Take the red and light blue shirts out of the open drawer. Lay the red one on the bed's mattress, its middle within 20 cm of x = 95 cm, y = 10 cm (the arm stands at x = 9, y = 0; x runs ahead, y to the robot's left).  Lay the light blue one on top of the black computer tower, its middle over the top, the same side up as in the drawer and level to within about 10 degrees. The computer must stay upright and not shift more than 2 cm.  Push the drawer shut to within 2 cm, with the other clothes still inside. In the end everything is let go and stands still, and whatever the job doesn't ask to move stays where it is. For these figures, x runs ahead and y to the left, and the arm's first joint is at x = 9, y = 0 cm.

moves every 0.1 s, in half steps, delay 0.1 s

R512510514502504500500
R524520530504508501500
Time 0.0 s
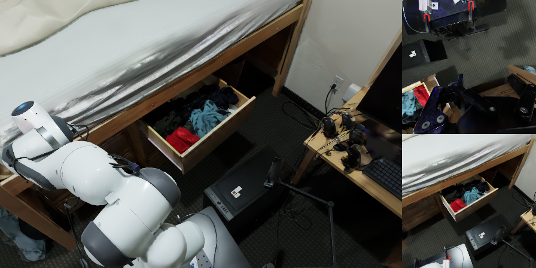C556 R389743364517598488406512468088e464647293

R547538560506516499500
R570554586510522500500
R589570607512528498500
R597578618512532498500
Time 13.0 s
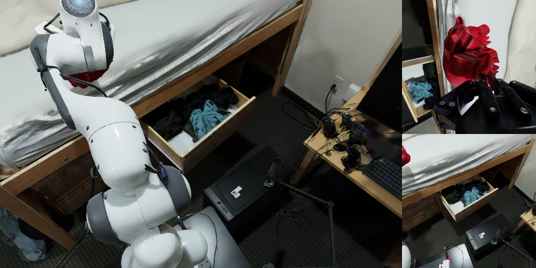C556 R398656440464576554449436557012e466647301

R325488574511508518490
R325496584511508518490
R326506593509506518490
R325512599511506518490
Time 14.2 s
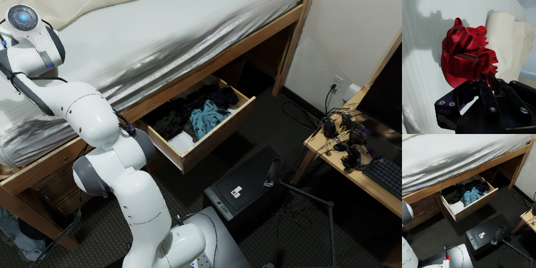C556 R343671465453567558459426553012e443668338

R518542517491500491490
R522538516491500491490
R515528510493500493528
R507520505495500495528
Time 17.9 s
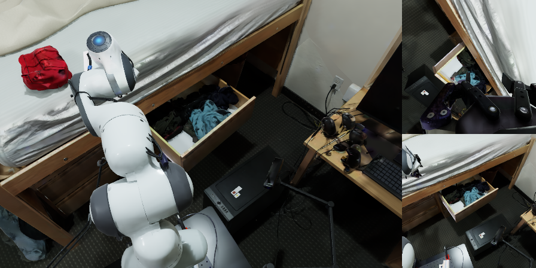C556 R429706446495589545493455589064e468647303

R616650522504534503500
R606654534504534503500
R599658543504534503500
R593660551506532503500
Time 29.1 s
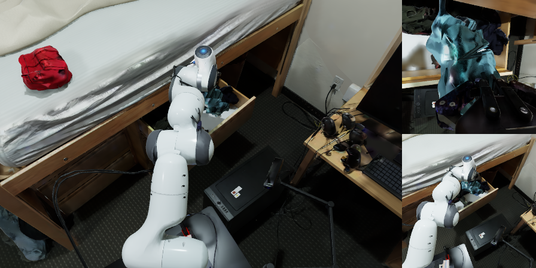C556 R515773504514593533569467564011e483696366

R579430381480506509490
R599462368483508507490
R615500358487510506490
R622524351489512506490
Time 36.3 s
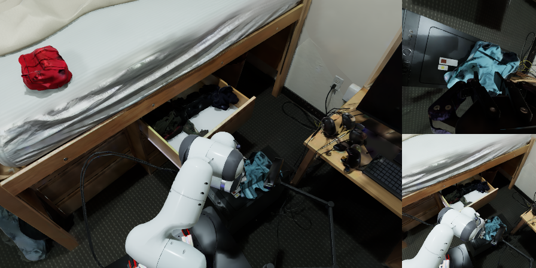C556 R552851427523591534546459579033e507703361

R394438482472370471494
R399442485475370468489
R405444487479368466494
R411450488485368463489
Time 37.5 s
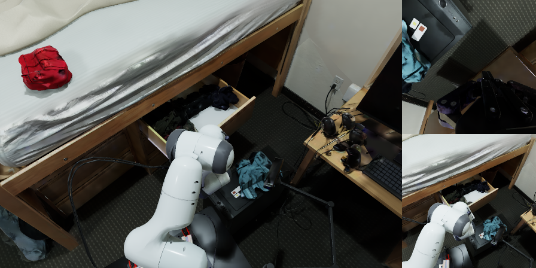C556 R502845427493594534400493501004e499694361

R426486535517390480500
R442488550518420487500
R454490560518444491500
R468492562517468495500
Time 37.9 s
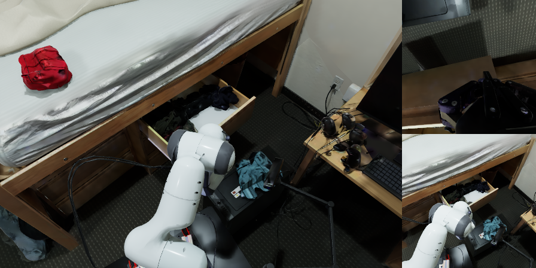C556 R488845430483593534412502452000e499696362

R469492558513480496500
R467490558512488498500e489512508
R460488561512494500500e484510510
R458488564510496500500
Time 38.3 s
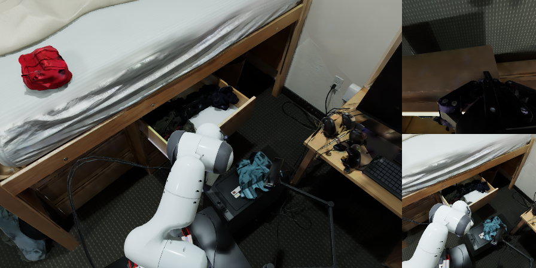C556 R483845437481591537417505445000e498699364

R447486571512498502500
R440484578512498500500e457516520
R435484583514498500500
R432484585514498500500
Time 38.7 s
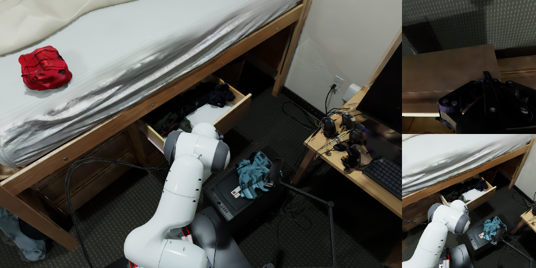C556 R477846443481590539416505447000e496701365

R434484585516498502500
R439486584516498502500
R445486583516500502500
R447486583518500503500
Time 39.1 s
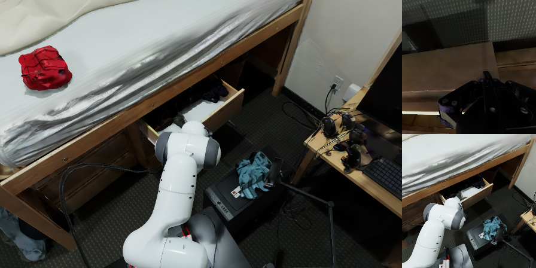C556 R466846453480588543415506448000e489705368

R447486583518502503500
R447486583520502503500
R445486585522502503500
R445486585521502505500
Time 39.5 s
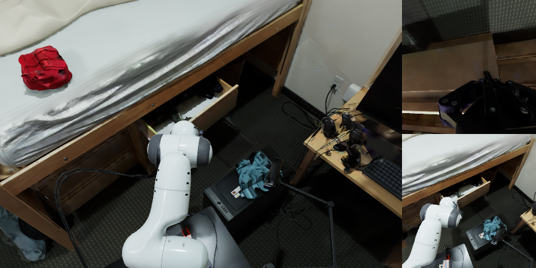C556 R457846463480586548413507451000e481710371

R445486585521502505500e452546511
R445484585521502505500
R446482587522502503500
R446482587522500503500
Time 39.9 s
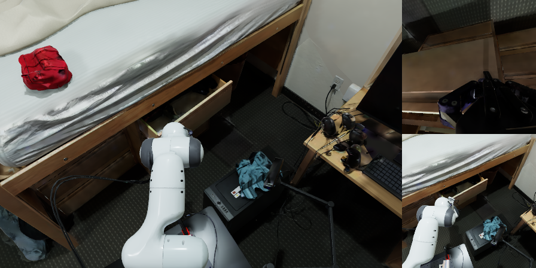C556 R447846472479582553411507455000e474716372

R446482587524500502500
R448482589524500502500
R448482589524500502500
R446482589524500502500
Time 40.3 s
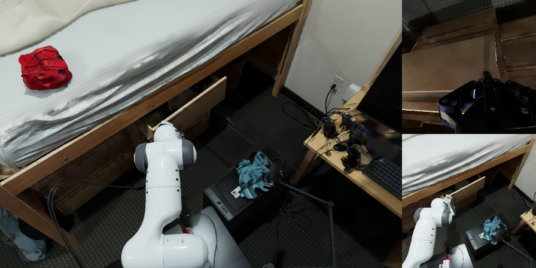C556 R438846481479578559410507458000e468723373

R448482589524500502500
R448482589524500502500
R448484589524500500500
R448484591522500499500
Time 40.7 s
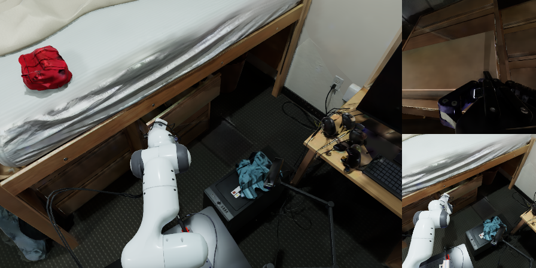C556 R430846489477573564409507460000e463731373

R448486591522500499500
R453484584520500499500
R460482577520500501500
R477482559518498499500
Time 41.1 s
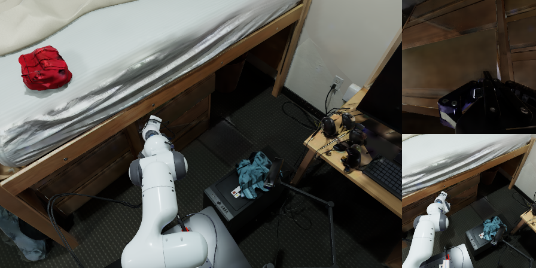C556 R421847499477569569408507462000e460744371

R493480545515498496500
R505480533513498496500
R508478528511498496500
R509478524509496495500
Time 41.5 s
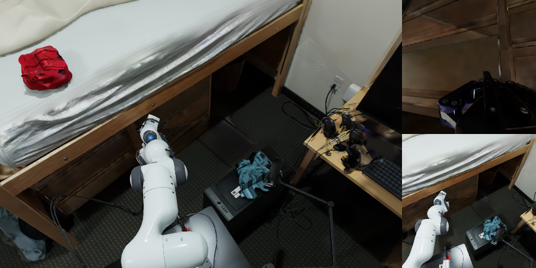C556 R418847503476566572407507463000e459753369

R507478521507496495500
R507482517505498495500
R504488511
R502496502
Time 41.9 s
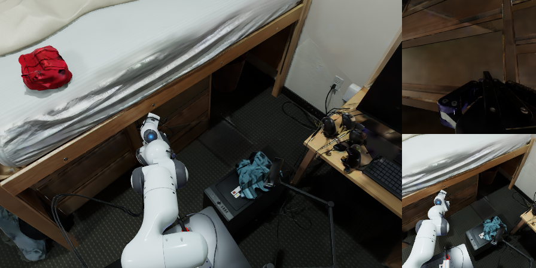C556 R419844506477564573408510462000e460754368

hold
R499504496
R499502496
R498500498
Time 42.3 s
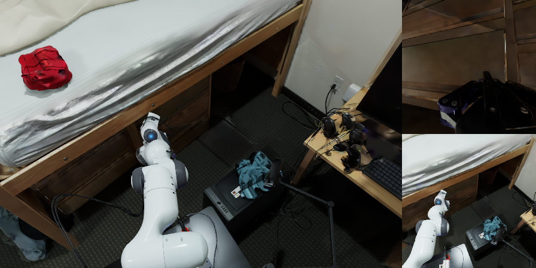C556 R419844506477564574408510462000e460755368

hold
hold
hold
hold
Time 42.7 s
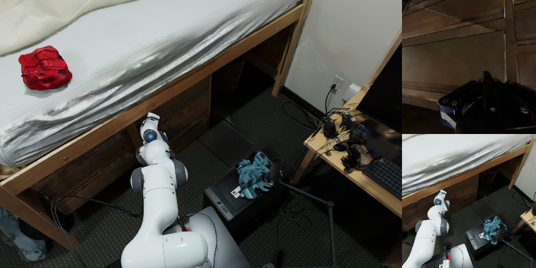C556 R419845506477564574408511462000e459755368

hold
hold
R515498482498500502514
R529496466494500499508
R552494439488500498519
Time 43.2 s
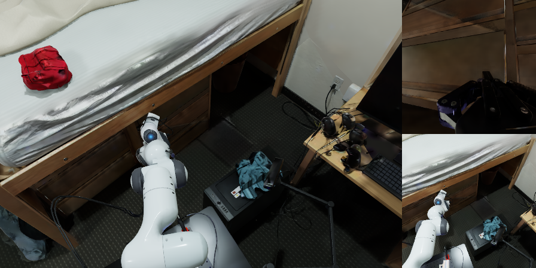C556 R419845506477564574408511462003e459754368

R571490418482500497511
R582480401478502497527
R586474388476502496517
R581466381474502496536
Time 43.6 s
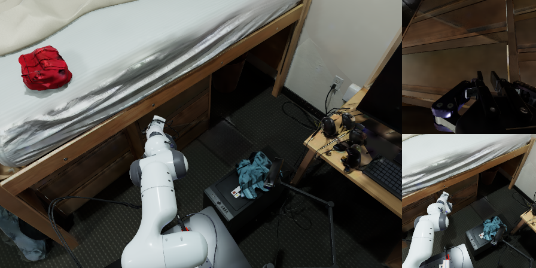C556 R429845498479567571408512462026e460740371

R574460376472500496529
R566454377472500498540
R561450380474498498531
R545452394478498499531
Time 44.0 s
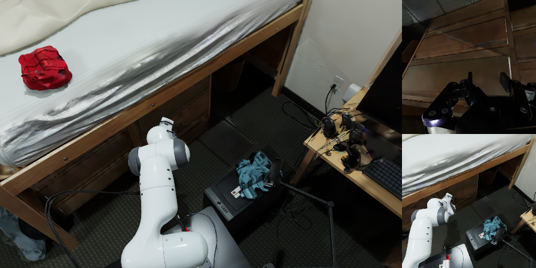C556 R441842488483573566408512463057e462724373

R530460408482498499522
R507472430486496502513
R489482450490496502500e520450489
R483490465493496503500
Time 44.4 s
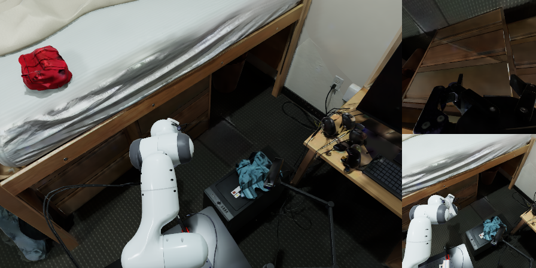C556 R451836477485579560407510464088e466710371

R478494474495494503500
R478494483496494501500
R480494487498494502500
R485494490
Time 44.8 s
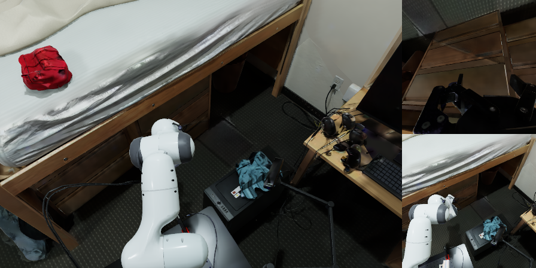C556 R450836475484579559407509463088e467708371

R493496493
R499498496
hold
hold
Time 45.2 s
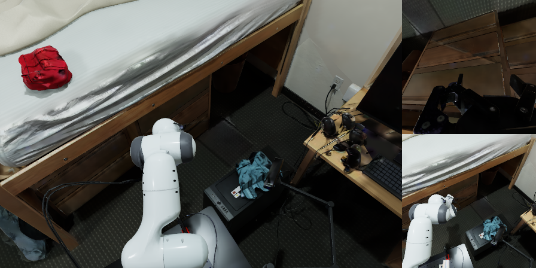C556 R448835473482580558408508461088e468706370

hold
hold
hold
hold
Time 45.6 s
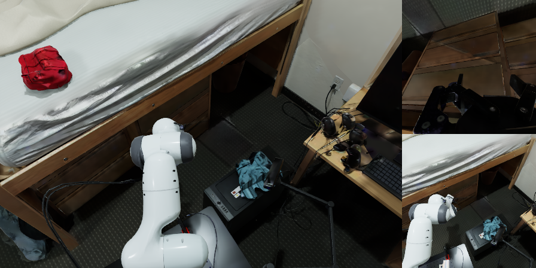C556 R448835473483580558408508461088e468706370

hold
hold
hold
hold
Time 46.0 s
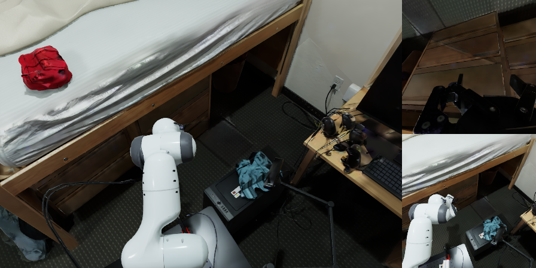C556 R448835473483580558408508461088e468706370

hold
hold
hold
hold
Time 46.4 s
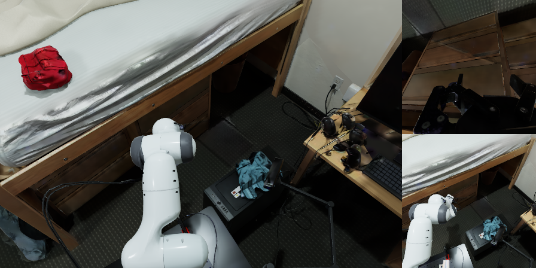C556 R448835473483580558408508461088e468706370

hold
hold
hold
hold
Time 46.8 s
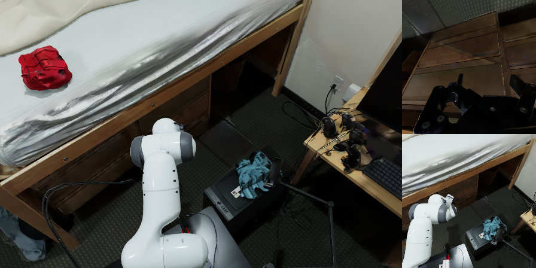C556 R448835473483580558408508461088e468706370

done
